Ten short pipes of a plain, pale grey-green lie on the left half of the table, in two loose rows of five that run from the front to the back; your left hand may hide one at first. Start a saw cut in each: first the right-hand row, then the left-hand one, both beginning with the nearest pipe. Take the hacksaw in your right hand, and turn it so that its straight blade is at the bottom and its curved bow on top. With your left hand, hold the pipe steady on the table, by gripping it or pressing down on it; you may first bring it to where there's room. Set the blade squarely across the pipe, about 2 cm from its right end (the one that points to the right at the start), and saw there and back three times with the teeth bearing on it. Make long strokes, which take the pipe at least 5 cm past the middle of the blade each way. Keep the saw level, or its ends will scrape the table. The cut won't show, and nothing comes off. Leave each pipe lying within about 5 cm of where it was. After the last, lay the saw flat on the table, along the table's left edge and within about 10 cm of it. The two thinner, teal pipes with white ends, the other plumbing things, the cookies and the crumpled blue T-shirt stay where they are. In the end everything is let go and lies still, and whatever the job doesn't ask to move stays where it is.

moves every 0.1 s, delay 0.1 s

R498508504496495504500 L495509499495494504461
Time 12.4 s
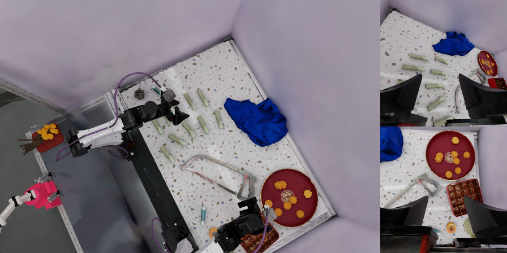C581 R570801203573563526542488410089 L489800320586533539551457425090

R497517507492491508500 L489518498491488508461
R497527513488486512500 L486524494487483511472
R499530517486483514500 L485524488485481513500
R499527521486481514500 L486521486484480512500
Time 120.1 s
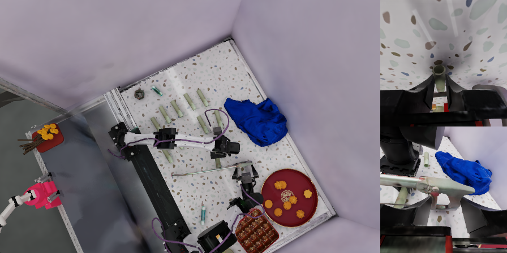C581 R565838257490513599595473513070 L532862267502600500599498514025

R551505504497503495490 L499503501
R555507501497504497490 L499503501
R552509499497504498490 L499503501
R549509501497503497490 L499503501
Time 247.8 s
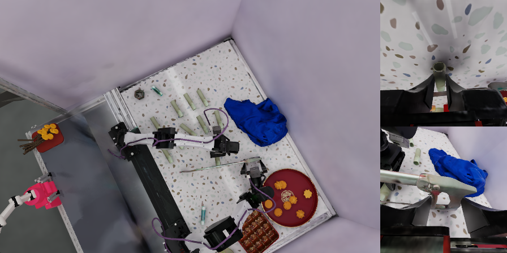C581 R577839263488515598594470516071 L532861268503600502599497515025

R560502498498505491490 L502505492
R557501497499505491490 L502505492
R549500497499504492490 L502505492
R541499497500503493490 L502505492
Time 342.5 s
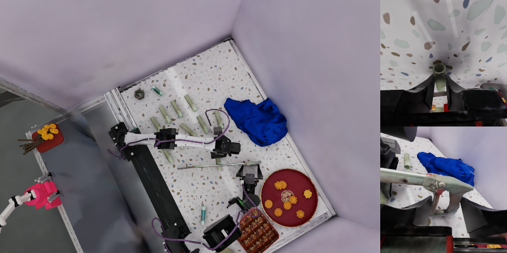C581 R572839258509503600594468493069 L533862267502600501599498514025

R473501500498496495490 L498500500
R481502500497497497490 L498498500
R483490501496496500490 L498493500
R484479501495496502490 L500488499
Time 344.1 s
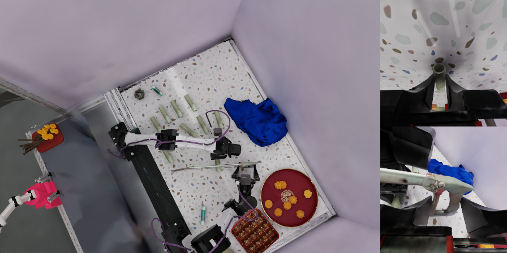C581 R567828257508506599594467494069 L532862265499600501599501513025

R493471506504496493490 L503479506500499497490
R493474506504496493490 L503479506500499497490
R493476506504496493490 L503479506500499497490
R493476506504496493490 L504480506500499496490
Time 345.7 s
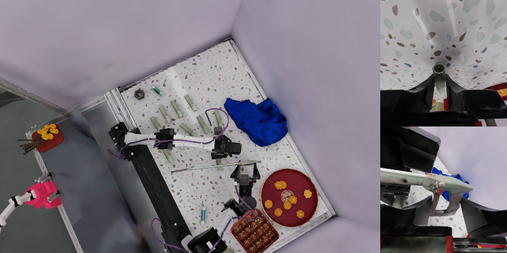C581 R564819259504501600592461497069 L533855266503600500599497514025

R501506500 L499505500
R501506500 L499505500
R501506499 L499505500
R501506500 L499505500
R500506500 L500505500
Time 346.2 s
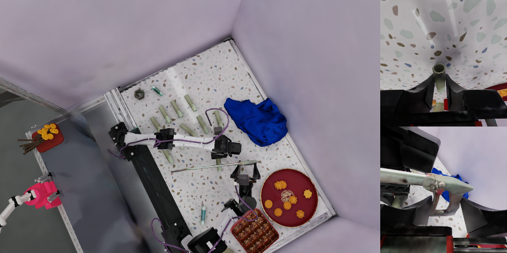C581 R564819259504501600592461497069 L533856266502600500599498514025

R500505500 L500504499
R500503499 L501503499
L501503500
L501503500
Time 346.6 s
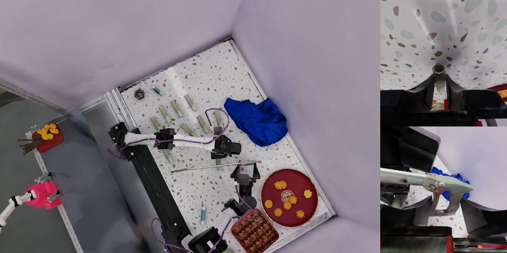C581 R565820259504501600592461497069 L532856266502600500599498514025

L501503500
L506495503501500493490
L511487507502501486490
L505474513502501485490
L505448519502501481490
R500508495494505504490 L504437529502500481490
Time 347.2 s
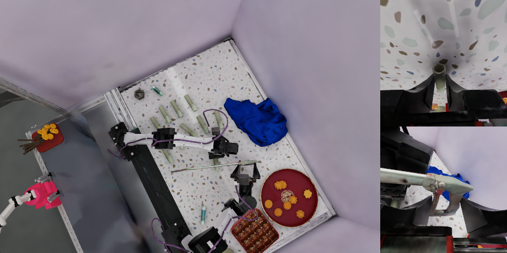C581 R565820259504501600592461497069 L530860267503600500599497514025

R501516490489510508490 L498444536503500484490
R499518483484516511490 L494462541503498491490
R495512477481519512490 L490478544503498496490
R490501476482519510490 L490488544502497499490
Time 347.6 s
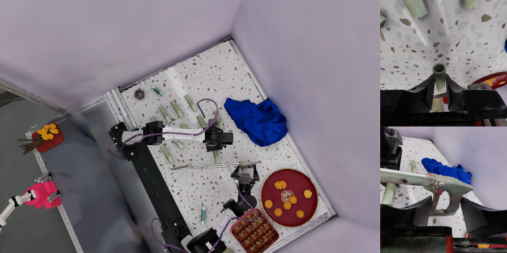C581 R566825256513512598594468491069 L528846277514599500597486518025

R488496476482518509490 L488491544502497500490
R488499475482518509490 L489488544501497500490
R488505473481518510490 L489484542501498499490
R487506473481519511490 L488483541501498499490
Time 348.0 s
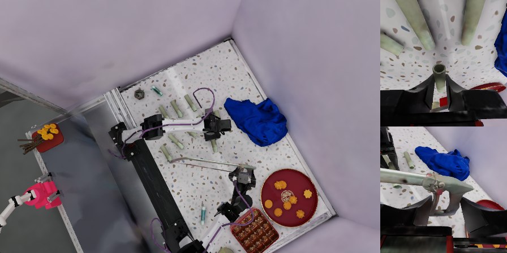C581 R563824250529528592594472479069 L526849291510599502596490524025

R487501473482519510490 L486484540500498499490
R488493475484519509490 L484485539500498500490
R489484477486519508490 L483486539499498501490
R491479479488519507490 L483486538499498501490
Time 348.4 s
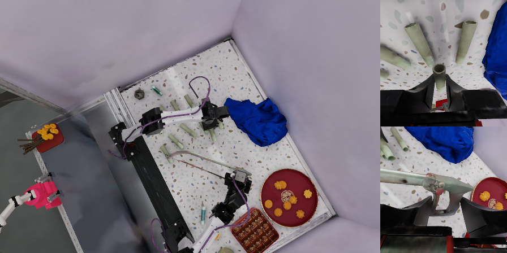C581 R558829242539550577592476469069 L523849305509600502595491530025

R490479479488519507490 L484486538499498502490
R488481479488519508490 L486487538499498502490
R487483478488519508490 L488487538499498502490
R486484478488519508490 L488493538499498502490
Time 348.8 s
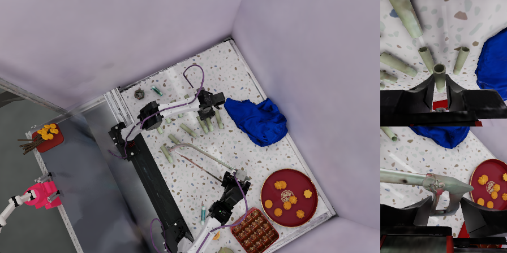C581 R555827237547563562587476457069 L518847319507600502593493536025

R485484478487520508490 L485501537498498505490
R485485479487520508490 L484503537498498506490
R485488479486520509490 L485501537498497505490
R485494479485520510490 L484499537498497505490
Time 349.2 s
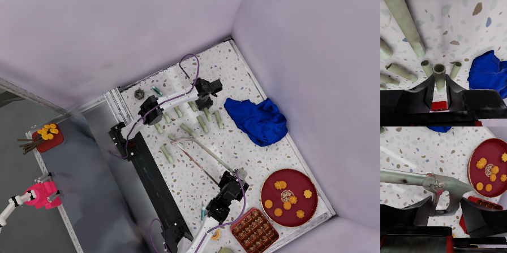C581 R551822232552572545581476446069 L515848332504600501591496542025

R484499477483520510490 L483498536497497505490
R482500476482520510490 L487500538498497504490
R481498476482520510490 L490504538499497503490
R481496477483520510490 L494512531500498501490
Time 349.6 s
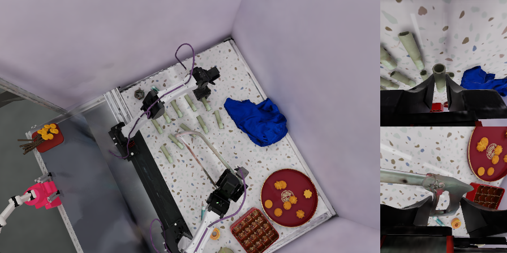C581 R547822229551582526573475436069 L512848346502600501588498548025

R481495476482520510490 L497518525501500500490
R480496477484520510490 L499521514
R479496478485521510490 L503523509
R476498477490523509490 L502525503
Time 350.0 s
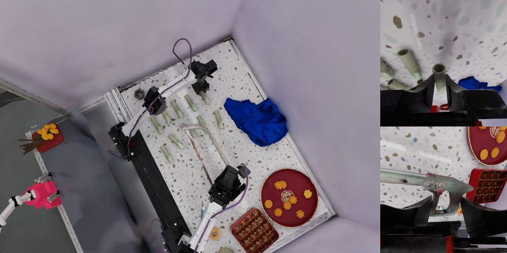C581 R544822228547588509563474427069 L511853354502600501586498551025

R475498477493524509490 L499525499499502501490
R473498476495525509490 L498520498
R473497476495525509490 L498512499500501501490
R471497479496525510490 L499507499
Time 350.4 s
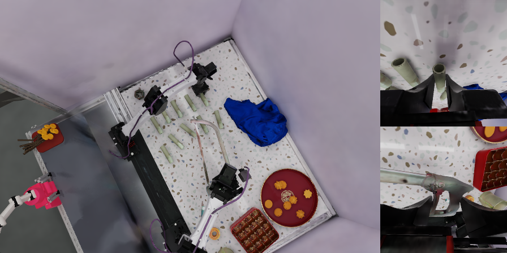C581 R539822226541591498547477415069 L510860353500600500586500551025

R469499480496525511490
R467500482496524512490
R466500483495524512490
R466500484495524512490
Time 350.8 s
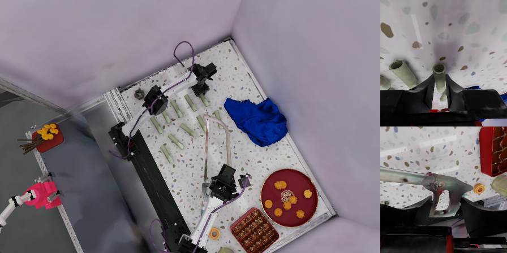C581 R533823224534594492527482405069 L511861353500600500586500551025

R466500485495524513490
R465500485496524513490
R464500485496524513490 L499498501
R461501485495524513490 L499498501
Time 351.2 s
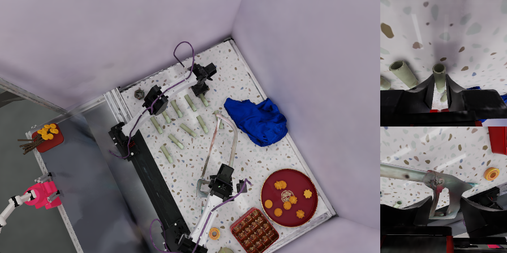C581 R527825225524596488505487401069 L510862353500600499586500551025

R459502483494524514490 L499498501
R457504481493524515490 L500498500
R457503478493524515490
R458502478493524514490
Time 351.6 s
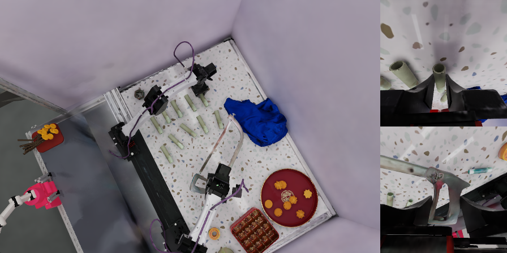C581 R520827227513598488483490402069 L510862353500600499586500550025

R459500479494524514490 L499498501
R461498480496523513490 L499498501
R463497481497523513490 L499498501
R467500484498522512490
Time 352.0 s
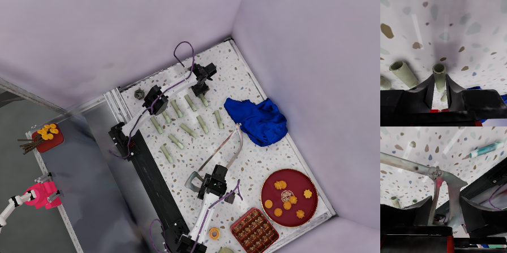C581 R512831226500599486462487408069 L510862353500600499587500550025

R470503486498521511490
R472512488498515509490
R472519488497509506490
R474523488497504505490
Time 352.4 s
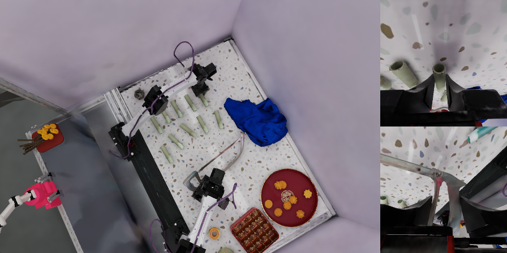C581 R507835225493599488445486417068 L510862353500600499587500550025

R477524488497502505490
R481522485496502505490
R482522481493501507490
R482515478491501507490
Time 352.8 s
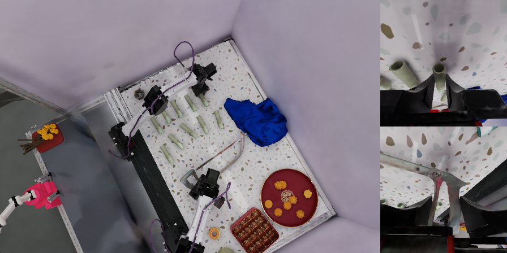C581 R504844228494600494442492419068 L510862353500600500587500550025

R481513477490501508490
R480512474489501509490
R480513473488500509490
R480513471487500509490
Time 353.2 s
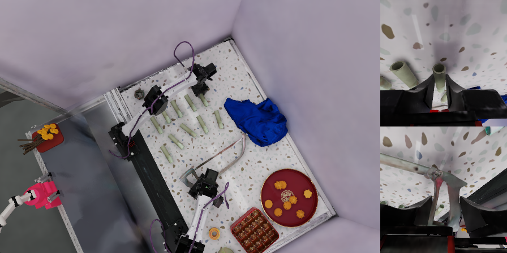C581 R504848229495600496441494420068 L510862353500600500587500550025

R479512470487500509490
R479513470486500510490
R480510469486499510490
R479510468485499510490
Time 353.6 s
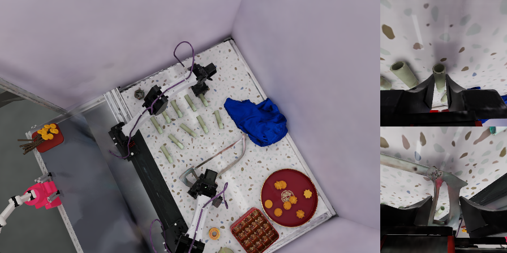C581 R503850229495600497440495420068 L510862353500600500587500550025

R479510466484499510490
R479509466484499510490
R479508466484499510490
R479506466484499510490
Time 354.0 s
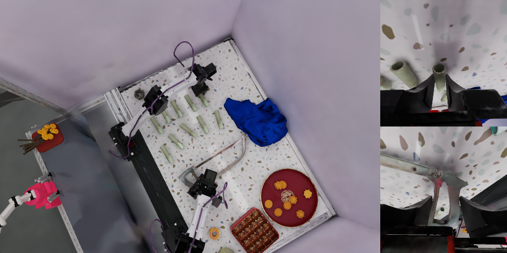C581 R503852229495600497440494420068 L510862353500600500587500550025

R480505467485499510490
R480505467485499510490
R480505467485499510490
R481504469486499509490
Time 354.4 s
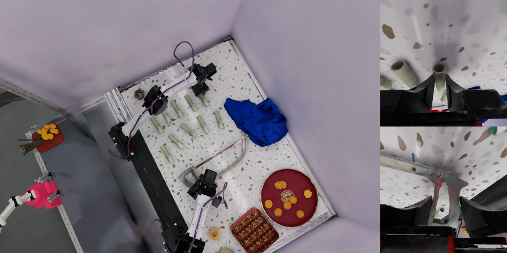C581 R503852228495600496440494420068 L510862353500600500587500550025

R483502471487499509490
R485499474488499507490
R489497478490499505490
R492497482492499504490
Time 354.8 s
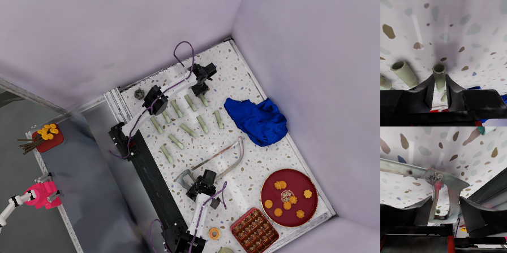C581 R500854225489599490441486421068 L510862353500600500587500550025

R495497487494499502490
R498498491496499501490
R500498495
R501499498
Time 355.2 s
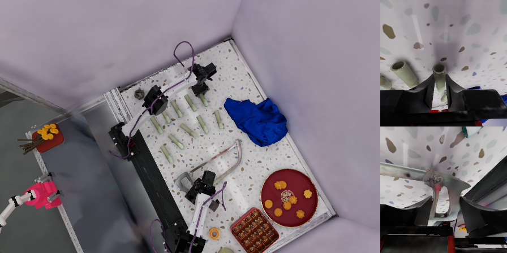C581 R498853221487598484441479422068 L510862353500600500587500550025

hold
R502499502
R502500503
R502500502
R502500502
R502499503
R502500502
R502500502
R502500502
R502500502
R506507502498501494490 L501500500499500500534
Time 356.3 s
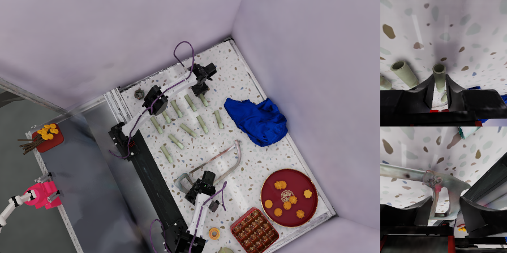C581 R498853220486598483442478422068 L510862353500600500587500550025

R509514502496503488490 L501500500499500499534
R508519501494503486490 L497492497498500501531
R507521501493503485490 L493485494497500503500
R505519499493503489490 L494473493498502503500
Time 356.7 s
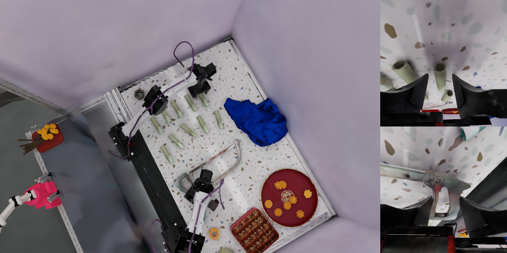C581 R498856221493598480442479422068 L509861352499600499587502550058

R503517497494503491490 L496465493499503502500
R502511495495503495490 L499471490500511500500
R502508493496503497490 L500481487500518500500
R502505492496503498490 L501494479499524502500
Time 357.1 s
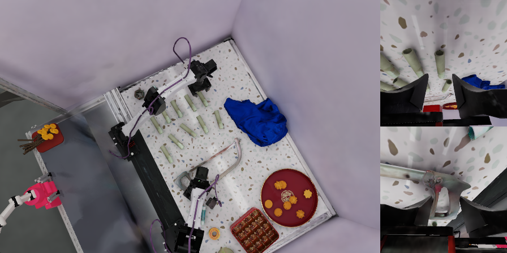C581 R498859222500597477440482422068 L509850353501600500588499547058

R502505492496503498490 L505495474500527500500
R502505492496503498490 L506498471500528500500
R502505492496503498490 L504501469500528501500
R501505492496503498490 L504499470500528500500
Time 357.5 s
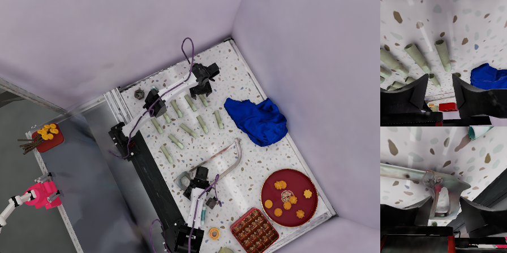C581 R498860222500597477440482422068 L510847346500600500597500525058

R501504492496502499490 L504499472501528500500
R500503493496502500490 L505499472501528499500
R498501494497501501490 L505500472501528500500
R497500494497501501490 L504500472501528500500
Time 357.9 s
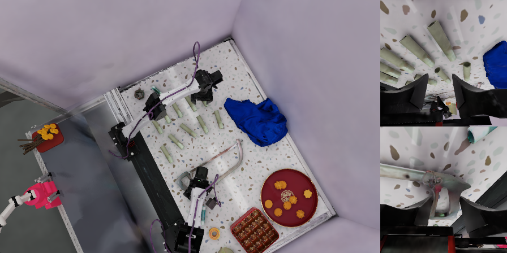C581 R499861222502597476438483423068 L510846337499600499600501499058

R497500494 L504500472501528500500
R497499494 L503501472500528500500
R497499495 L504500472500528500500
R497499495 L504500472500528499500
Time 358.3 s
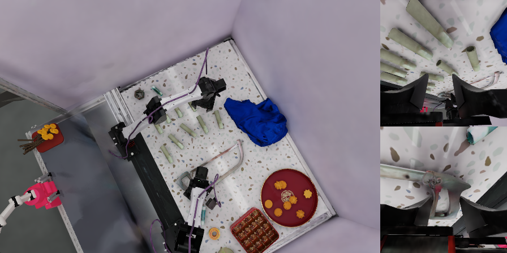C581 R499861222503597476438483424068 L511844328499600499596501473058

R497499495 L503500472500528500500
R497499495 L502500472500528500500
R498499495 L504499472501527500500
R498499495 L502499472501527500500
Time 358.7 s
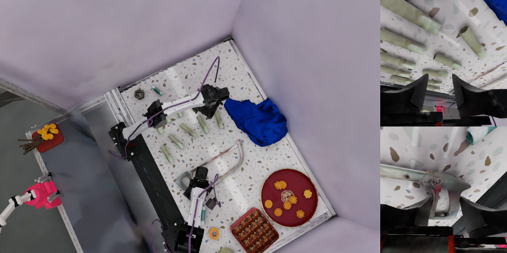C581 R499861221503597476437483424068 L512843320499600499586501449058

R498499495 L502500472501527501500
R498499496 L501499472500528501500
R498499496 L501499472500528501500
R498500497 L501498472500527501500
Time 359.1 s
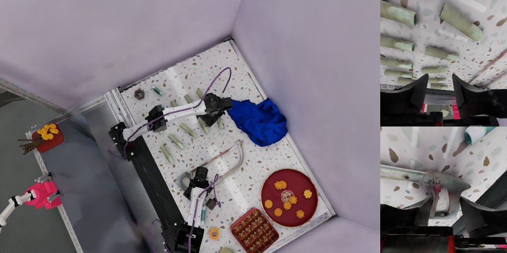C581 R499861221503597475437482424068 L513842311499600499570500428058

R498500498 L502498473500526500500
L502498481501520500500
L503497484501517499500
L503496487501515499500
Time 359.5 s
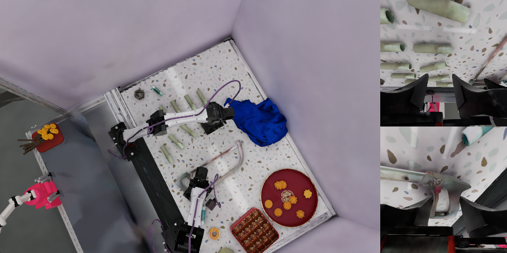C581 R499861220502596474437481425068 L513842303497600499551501414058

L504496487501513499500
L505496487501512498500
L505497487501511499500
L504499488500510499500
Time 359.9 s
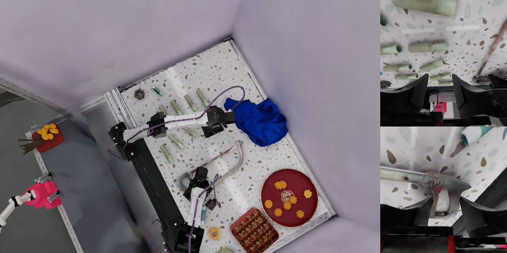C581 R499861220502596473437481425068 L513841300498600499541500409058

L504499492500507499500
L504502492501506499500
L505502491501505499500
L505502492501504499500
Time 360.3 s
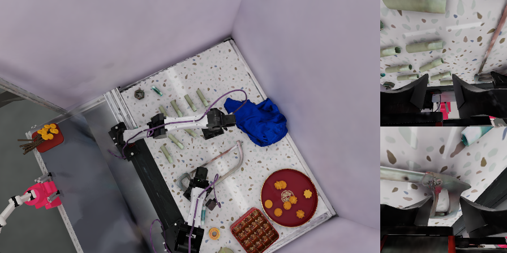C581 R499861220502596473437481425068 L513840298498600499535500406058

L505502493501504499500
L505502496
L504502498
L504502498
